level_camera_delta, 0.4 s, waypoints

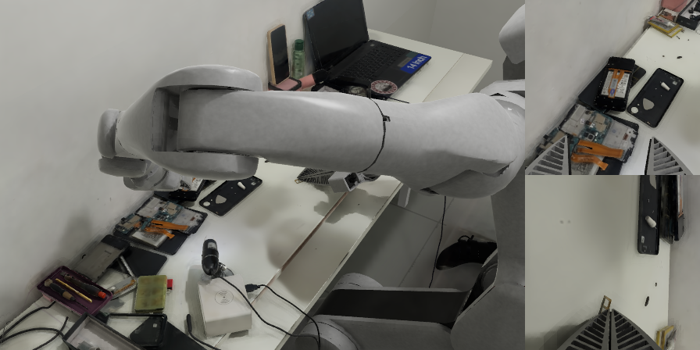R 97 916 1119, -69 56 45, -47 -83 31, 0. L -203 748 891, 2 77 64, 100 1 -4, 79. Camera 926, -1 63 78, 100 1 0

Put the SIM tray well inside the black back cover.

R536502484500500499500 L500500500500500500501
